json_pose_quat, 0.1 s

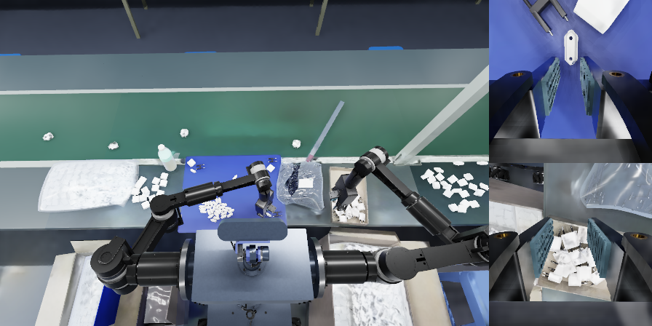R 312 -383 141, 0 0 -100, 99 10 0, 33. L 321 -78 19, 5 -6 -100, -84 53 -8, 20. Camera -124 12 1325, 48 0 -88, -1 -100 -1
{"right": {"position": [0.312, -0.383, 0.141], "rotation": [0.001, 0.671, 0.742, 0.001], "gripper": 0.033}, "left": {"position": [0.321, -0.078, 0.019], "rotation": [0.006, -0.483, 0.875, -0.040], "gripper": 0.020}}

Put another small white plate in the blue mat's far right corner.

{"right": {"gripper": 0.034}, "left": {"position": [0.316, -0.080, 0.018], "rotation": [0.002, -0.481, 0.876, -0.040], "gripper": 0.025}}
